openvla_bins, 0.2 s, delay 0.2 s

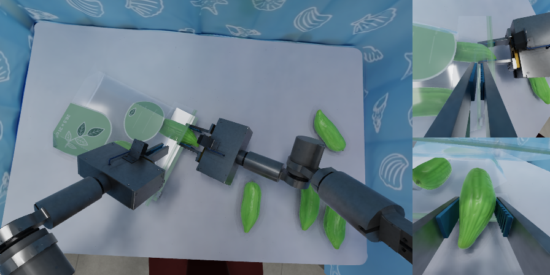R -54 -4 604, -81 -31 49, 41 -90 12, 46. L -108 31 530, 46 -30 84, 86 38 -33, 5. Camera 637, 4 -12 -99

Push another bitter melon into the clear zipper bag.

122 126 129 128 128 128 26 128 128 128 128 128 128 0
